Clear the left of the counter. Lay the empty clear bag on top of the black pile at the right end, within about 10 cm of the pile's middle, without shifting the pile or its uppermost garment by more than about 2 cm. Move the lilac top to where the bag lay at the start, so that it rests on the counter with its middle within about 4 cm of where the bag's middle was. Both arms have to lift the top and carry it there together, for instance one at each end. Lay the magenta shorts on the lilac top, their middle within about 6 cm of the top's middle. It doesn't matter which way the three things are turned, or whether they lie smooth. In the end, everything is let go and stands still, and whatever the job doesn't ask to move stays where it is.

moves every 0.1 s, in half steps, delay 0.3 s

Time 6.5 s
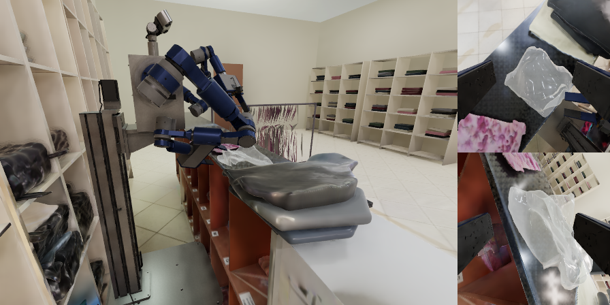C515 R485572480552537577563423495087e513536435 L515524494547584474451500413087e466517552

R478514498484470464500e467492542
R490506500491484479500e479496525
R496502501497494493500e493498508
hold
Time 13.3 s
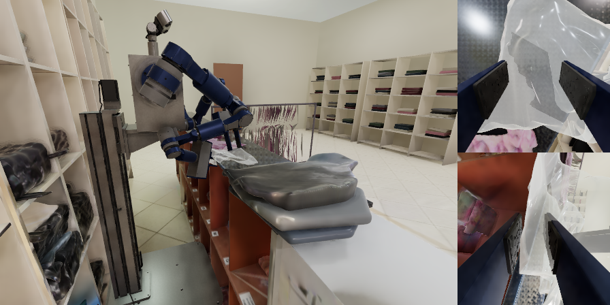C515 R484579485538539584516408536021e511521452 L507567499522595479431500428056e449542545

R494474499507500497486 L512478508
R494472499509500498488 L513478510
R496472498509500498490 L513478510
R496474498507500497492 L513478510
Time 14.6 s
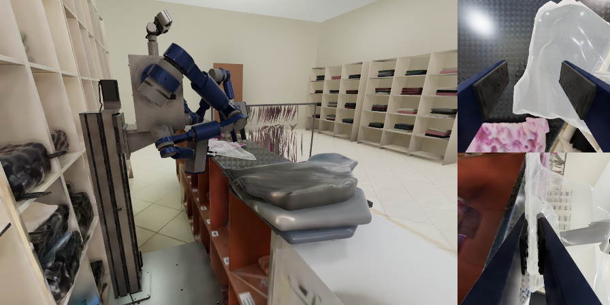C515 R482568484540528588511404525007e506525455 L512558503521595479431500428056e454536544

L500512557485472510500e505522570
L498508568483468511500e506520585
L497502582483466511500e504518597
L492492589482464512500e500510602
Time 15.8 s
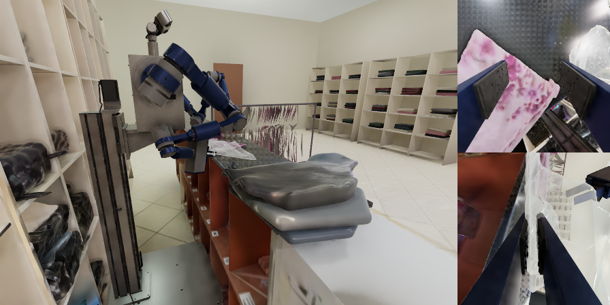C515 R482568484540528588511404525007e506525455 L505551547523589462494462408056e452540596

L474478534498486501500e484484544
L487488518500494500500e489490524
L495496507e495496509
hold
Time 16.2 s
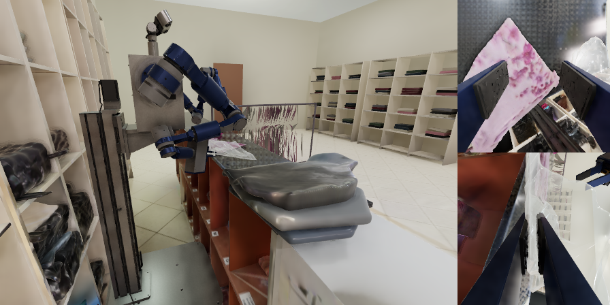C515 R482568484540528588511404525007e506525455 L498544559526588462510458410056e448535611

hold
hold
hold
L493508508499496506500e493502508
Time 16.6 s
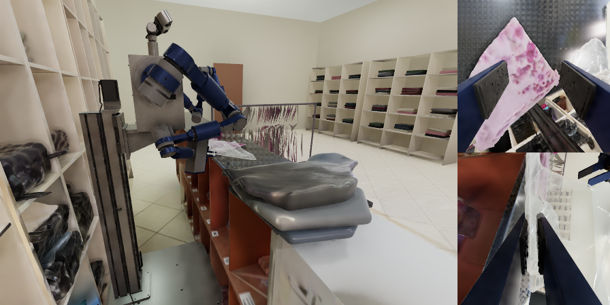C515 R482568484540528588511404525007e506525455 L496543560527589462511458410056e446534614

L474530531501486517500e477504526
L448554557503472529500e456504548
L423568580504462540500e436502564
L402572592508456548500e425494573
L389566592512452550500e421486571
L387554589513452548500e420478567
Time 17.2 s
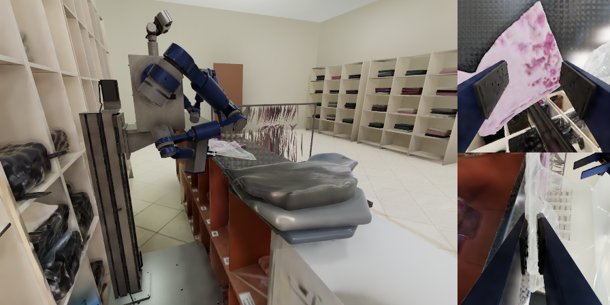C515 R482568484540528588511404525007e506525455 L489550569518592466532462413056e440534621

L395540577514458543500e429474555
L414526559512468534500e445476539
L448512534508480519500e466484525
L482504512503492507500e488494507
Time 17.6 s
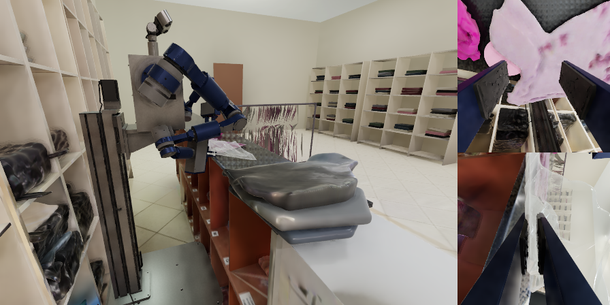C515 R482568484540528588511404525007e506525455 L466563588494597476570487430056e424531635

L497502503
hold
hold
hold
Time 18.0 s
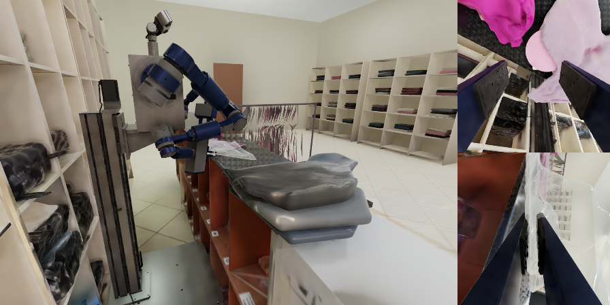C515 R482568484540528588511404525007e506525455 L456565594485597480579500439056e417528640

R517490499502500496495e510492497
R563464495512502486495e536466487
R614426488520502474495e563436473
R643388477525502464495e580402459
R652352465529502459495e581378445
R636328452531500459495e570360434
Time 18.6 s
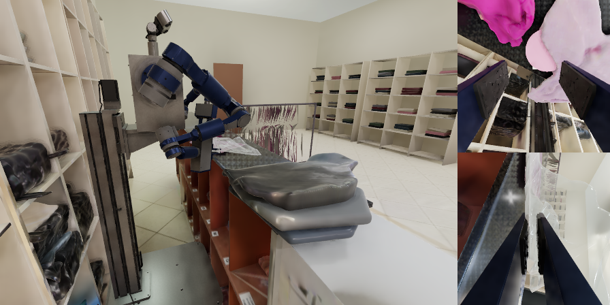C515 R491562484541519589504402519007e511519452 L456565594484597480579500439056e417528640

R613318443530498461495e552356427
R579332442524498466495e532366431
R550366447517500473495e516394441
R522420467512500486495e506440462
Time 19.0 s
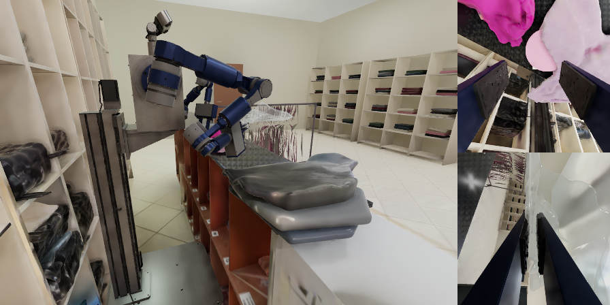C515 R520529476542487590476403497007e526494441 L456565594484597479579500439056e417528640

R507472487505500496495e502480486
R502496499
R500500500
hold
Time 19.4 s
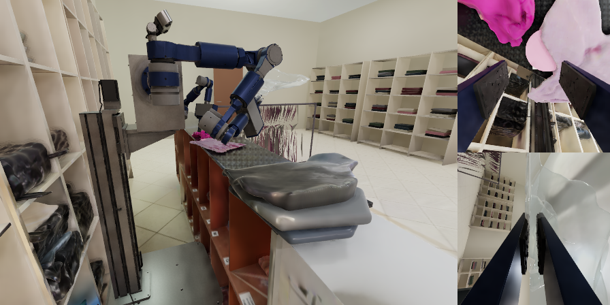C515 R530506467538470587461409486007e529474431 L456565594484597479579500439056e418528640

hold
R505500496e502500493
R519504482503498500495e510498474
R535508464506496501495e519500447
R549514443506494501495e524498422
R557522424503492500495e523498402
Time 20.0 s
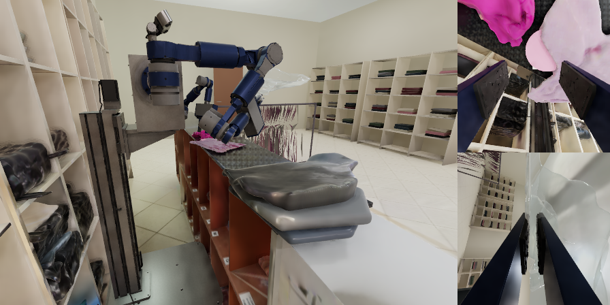C515 R531505466538470587462409485007e530474428 L456565594484597479579500439056e418528640

R559532401498492504495e518498383
R554542379489490506495e508496370
R542554364480488511495e496494364
R526564348474488516495e484494362
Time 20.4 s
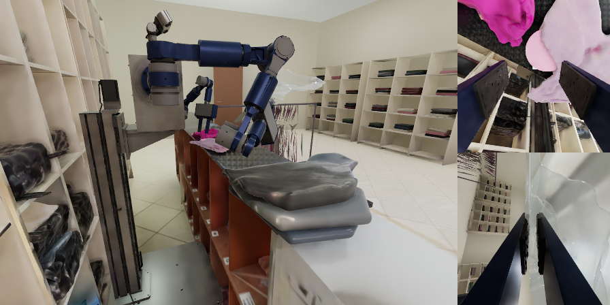C515 R541509452533467588464409480007e534473411 L456565594484597479579500439056e418528640

R509572336468490521495e471494365
R491578330463494527495e461494375
R476578332461496529495e454496388
R464568344464500529495e452496405
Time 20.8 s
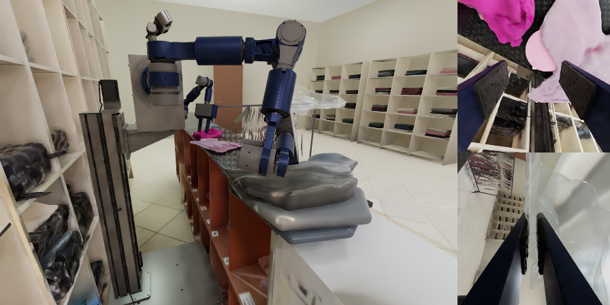C515 R548522422527485595476403491007e533472383 L456565594484597479579500439056e418528640

R461556362469504528495e456496423
R463540396476502522495e465498446
R475524440487502513495e476498468
R491508479495502504495e490500488
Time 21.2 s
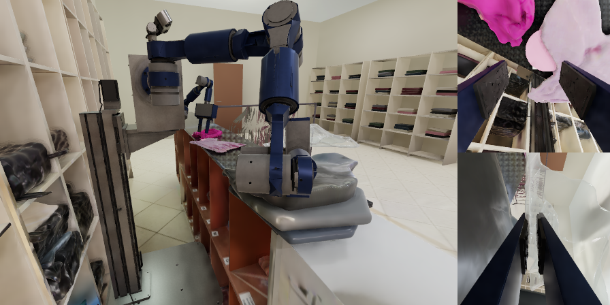C515 R543538388524517596499402518007e524472360 L456565594484597479579500439056e418528640

R499500496
hold
hold
hold
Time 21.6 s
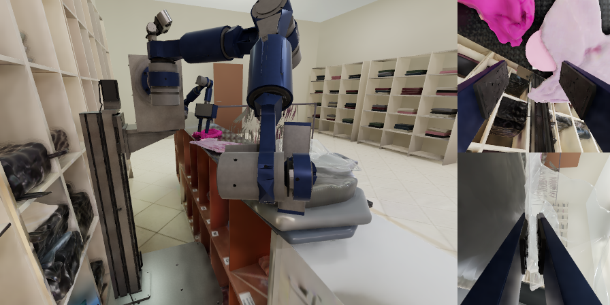C515 R538543377524528593507404527007e519471354 L456565594484597479579500439056e418528640

R499512498
R499524498
R500528500
R500524500
R497512500501500502527
R499504498501500502527
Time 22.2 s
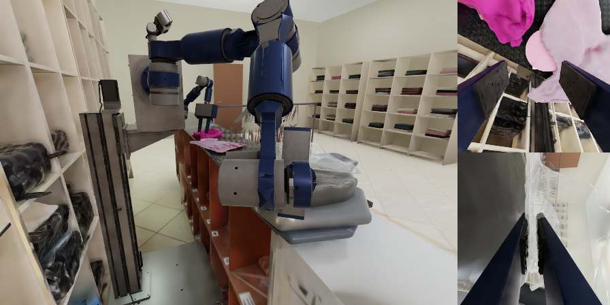C515 R538545377524527593507404526007e519473353 L456565594484597479579500439056e418528640

R500500500500500500512
hold
hold
hold
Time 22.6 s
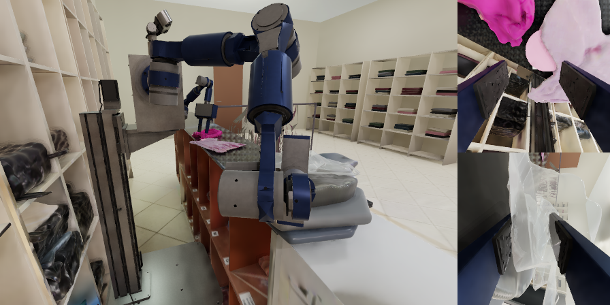C515 R538548377523527593507404526033e519476352 L456565594484597479579500439056e418528640

R500504500487500503500
R501506502474500506500
R500506503471500508500
R501506504471498508500
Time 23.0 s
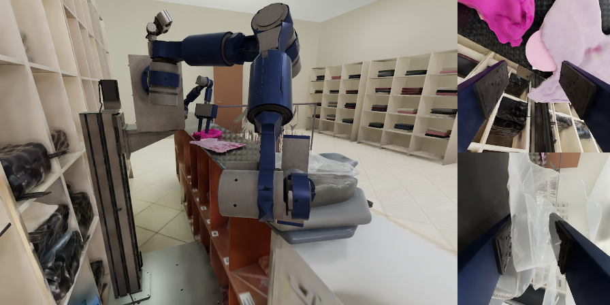C515 R538548377523529593508404528033e520474354 L456565594484597479579500439056e418528640

R503506503469498507500
R504504505469500507500
R503504503469500507500
R502506506471498505500
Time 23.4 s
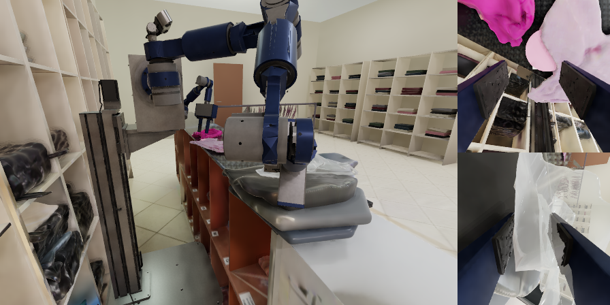C515 R538550377521550584513413548033e524465365 L456565594484597479579500439056e418528640

R499498493481500505511
R496488483490500503511
R494486477491500502500
R493488475491500502500e486474498
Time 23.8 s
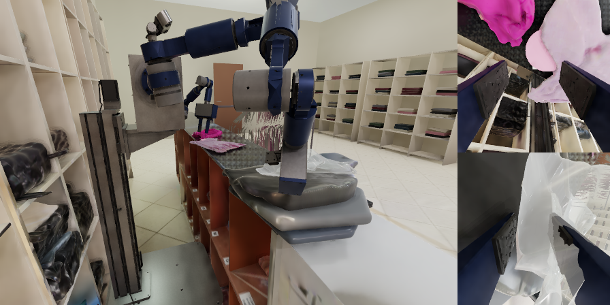C515 R538551377518568572517426565037e527458378 L456565594484597479579500439056e418528640

R494488477491500502500e483470495
R496486475491500502500
R496488475490500503500
R494488477491500502500
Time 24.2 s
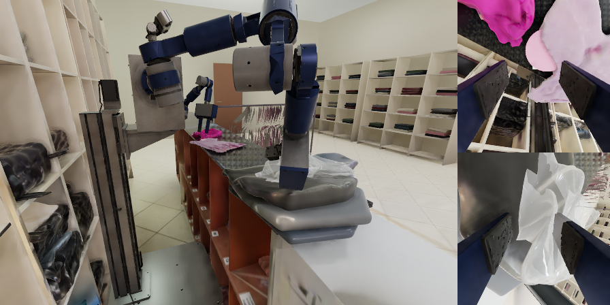C515 R537548372517573567519431570044e526454380 L456565594484597479579500439056e418528640

R496492488e481474492
R499486493497500500509e476468489
R499476493499500498509
R498474491
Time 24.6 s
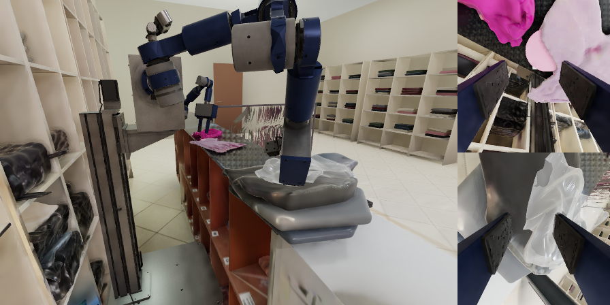C515 R535546367515577562520436575044e524451380 L456565594484597479579500439056e418528640

R498474491
R497474490e472470484
R497474490e465464482
R498474491
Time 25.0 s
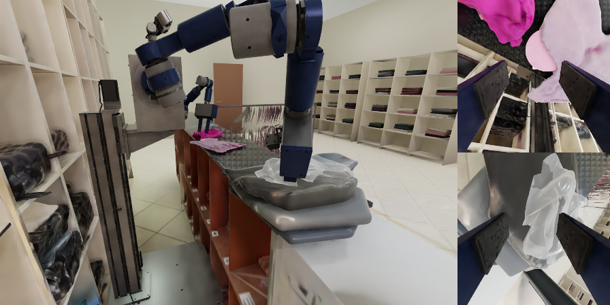C515 R535542366516578561520437575052e520446379 L456565594484597479579500439056e418528640

R499476493
R499486496e482484491
Re485488491
hold
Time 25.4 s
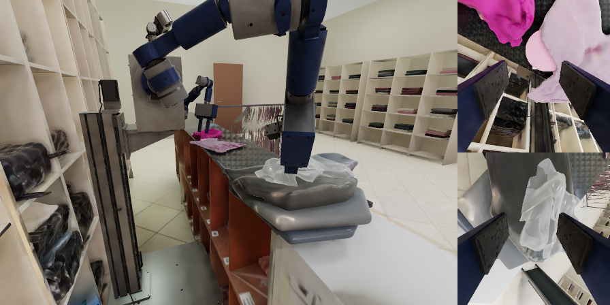C515 R534536364516578561519437575052e516441377 L456565594484597479579500439056e418528640

hold
hold
R506500501497496500500e503502503
R518498501493484498500e508504514
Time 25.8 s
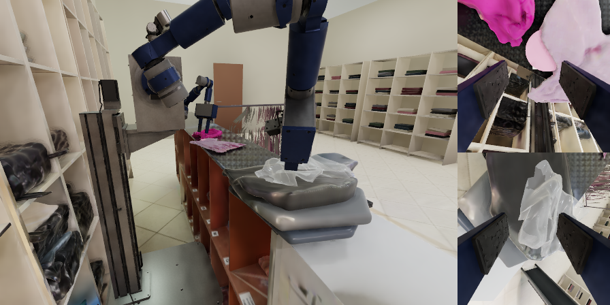C515 R534535363516577561519437575052e514439376 L456565594484597479579500439056e418528640

R534494501488470492500e517508525
R549494507483456488500e523510538
R564492515477442488500e526512551
R577492528476430486500e530518563
R583496546476422486500e532524569
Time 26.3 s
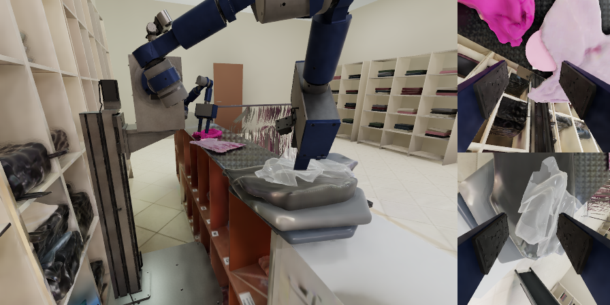C515 R540534363509581558504442581052e517440380 L456565594484597479579500439056e418528640

R588500565476414486500e530528576
R589506585478408489500e528534580
R581514604482404491500e526540580
R571520620484402493500e521544581
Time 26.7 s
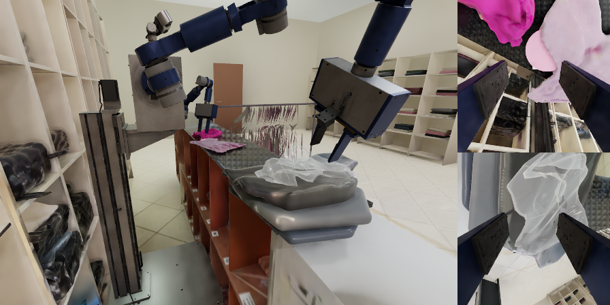C515 R556533371491591541453459578052e523445393 L456565594484597479579500439056e418528640

R558526633488404494500e516546580
R543534640493408498500e512548572
R526536641494414499500e509546565
R511536632497422500500e502540560
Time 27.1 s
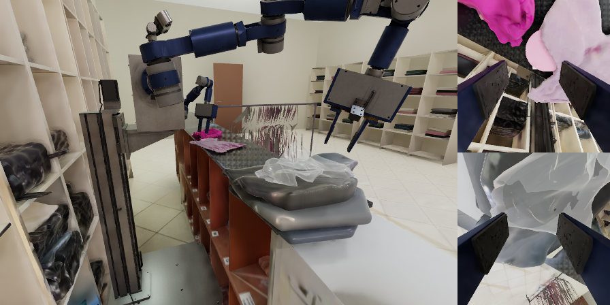C515 R573536394476596516409472530052e528453410 L456565594484597479579500439056e418528640

R501534620500432503500e502538550
R493528600500446503500e500534538
R491522574501460502500e497520531
R493512542501476502500e497510518
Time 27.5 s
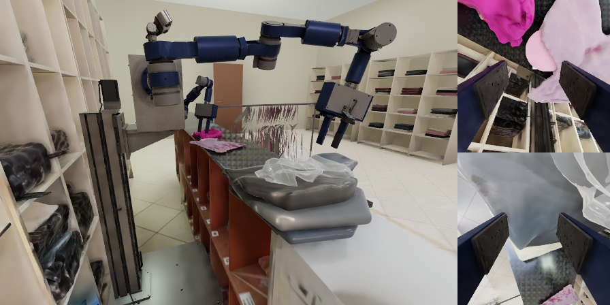C515 R578543423473596496408473471052e529462423 L456565594484597479579500439056e418528640

R497504515500492500500e498502507
hold
hold
hold
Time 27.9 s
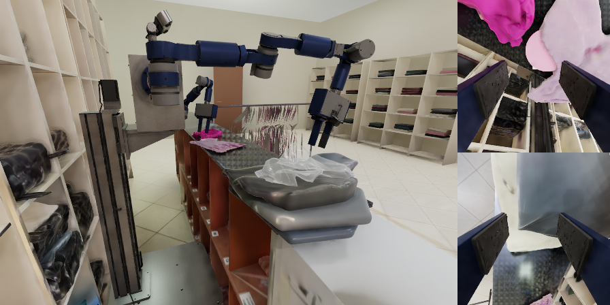C515 R577547436473596489419472449052e529467429 L456565594484597479579500439056e418528640

hold
R499502508500496500500e500502503
R499510534499482498500e498510514
R497520569499464496500e495520529
R487530602500448497500e490530542
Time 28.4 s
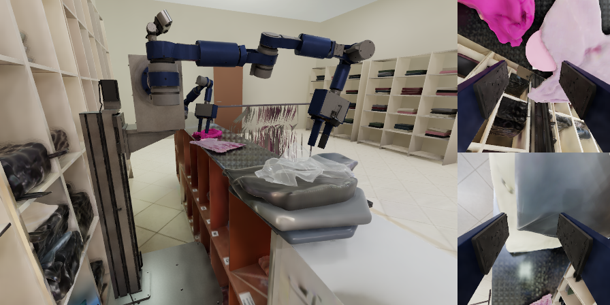C515 R577547436473596489419472449052e529468430 L456565594484597479579500439056e418528640

R472536631502434496500e486540553
R449544657503422497500e478540562
R426548673505416496500e473548563
R398548682509412498500e469550563
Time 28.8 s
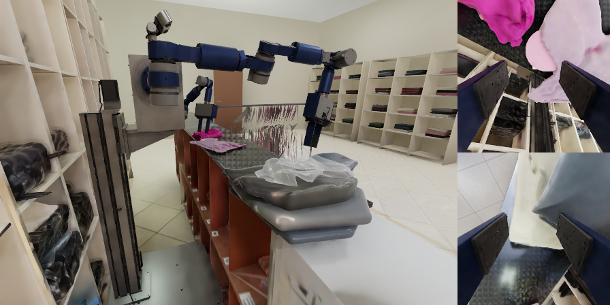C515 R575552453481596482438474426052e528473436 L456565594484597479579500439056e418528640

R367542686513408503500e457544568
R343534678515410503500e453544566
R326526660517414505500e456544554
R322514636518420506500e456538548
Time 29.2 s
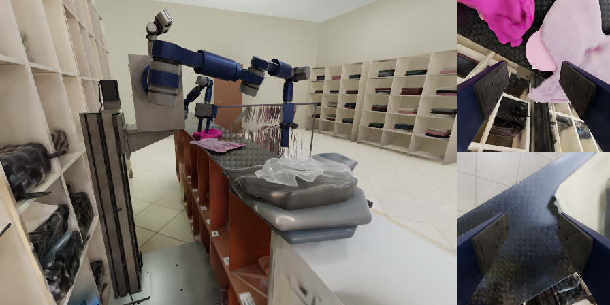C515 R557562491496598479495479402052e522483449 L456565594484597479579500439056e418528640

R329502609521432507500e462530539
R352494581518444506500e467524529
R386490556511458504500e472516525
R433492531507476502500e481508515
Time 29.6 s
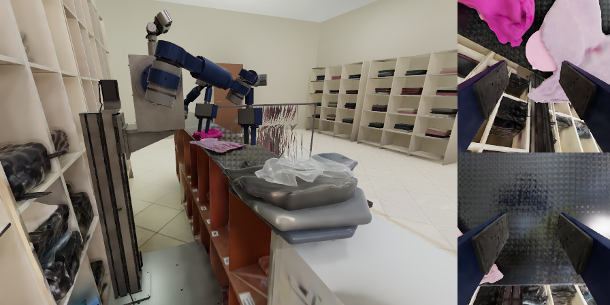C515 R521567524502600491555491417052e513491461 L456565594484597479579500439056e418528640

R475498510504492502500e497504503
R498500501
R501500502
hold
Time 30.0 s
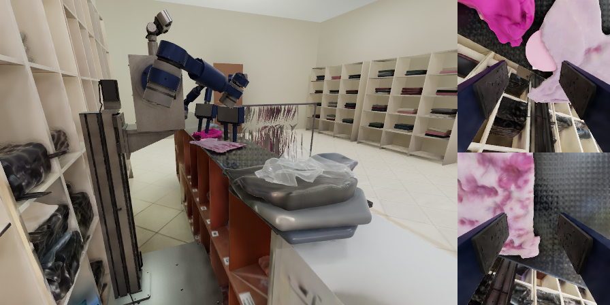C515 R500565534500600500575499434052e508494465 L456565594484597479579500439056e418528640

hold
hold
R497508500 L499508498
R494518499 L497516497
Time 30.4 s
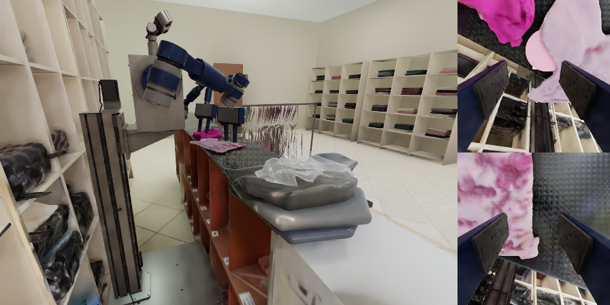C515 R501566534500600500575499434052e508495465 L456565594484597479579500439056e417528640

R494520499 L497520497
R493516501e491536502 L497518497
R494514499500502500500e490542503 L496514498
R496514498 L499512498
R494512499 L499512498
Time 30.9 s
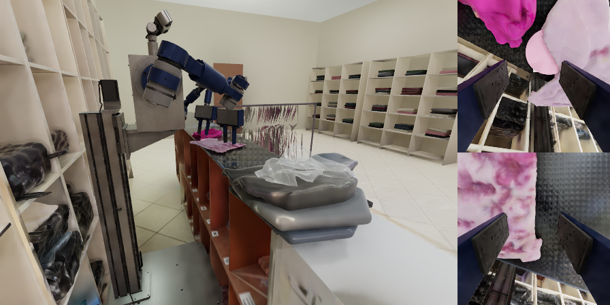C515 R500569534500600500575500434052e508497465 L456569594484597480580500440056e416530639

R496512501 L499512498
R497510500e487532503 L499510498499502498500
R497508500e485538504 L499508498
R494510499 L499508498
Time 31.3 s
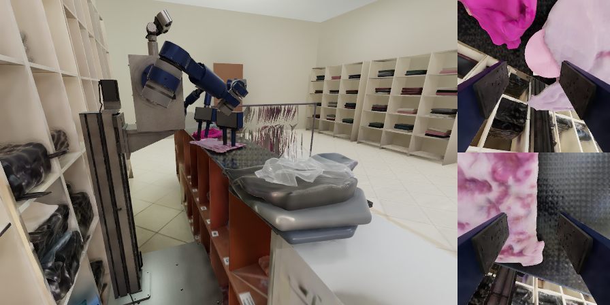C515 R498572534500600500574500433052e506503465 L455571593484597479580500440056e415532639

R496508501499502498500 L499508498
R497508500 L499508498
R497506500e488526502 L499508498
R499508498e487530500 L499506498
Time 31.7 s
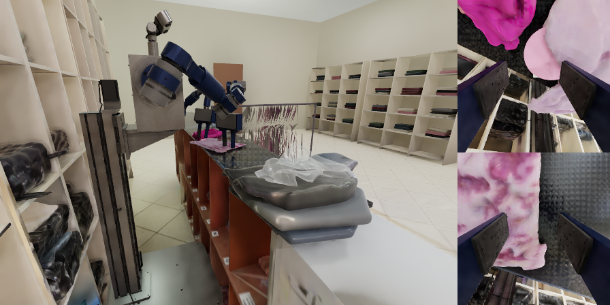C515 R498574534500600500574499433052e504508466 L455573593484597479579500439056e414533639

R497508500 L499506498
R496506501 L500508500
R497506500 L500508500
R497508500 L499506498
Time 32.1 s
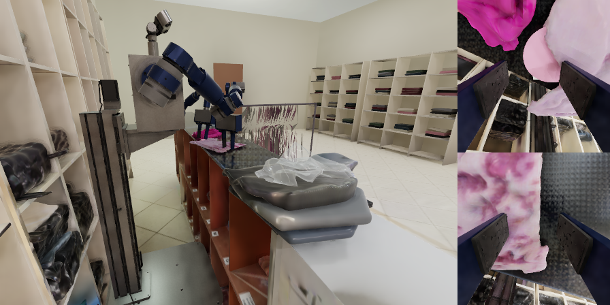C515 R497575534501600499574499432052e502511466 L455575593484597479579500439056e413534638

R497508500 L499508498
R500506500 L499506498
R500502500500502500460 L500502500500500500460
R500500500500502500460 L500502500500500500460
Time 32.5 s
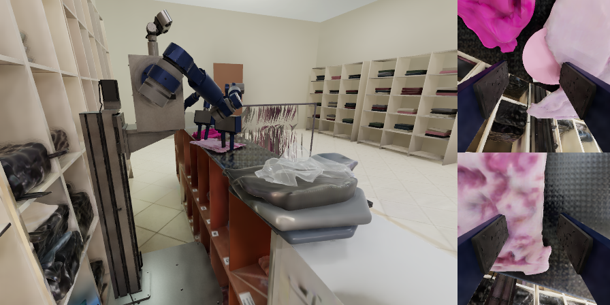C515 R496577534501600499574499433052e502512466 L455576592485597479579499439056e412534638

R500500500500500500471 L497502503501500502466
R500500500500500500484 L495504504503498503479
R500500500502500499492 L498496501500500500487
R500500500502500499492 L500498500500500500487
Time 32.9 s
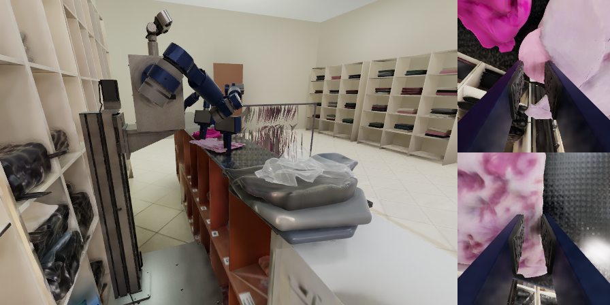C515 R496577534501600499574499432013e502512466 L455576592485597479578498438018e412534638

R500500500500500500492 L499500498500500500490
L500500500500500500490
L500500500500500500490
hold
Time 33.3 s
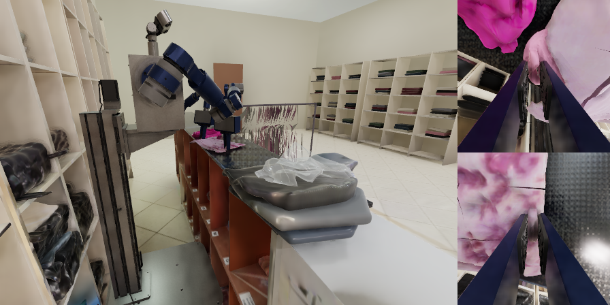C515 R496577534501600500574499433009e502513466 L455576593485597479580499439012e412534638

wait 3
R500488500 L502488499
R498476501 L503476497
R498474504 L502472499
R498476504 L502474499
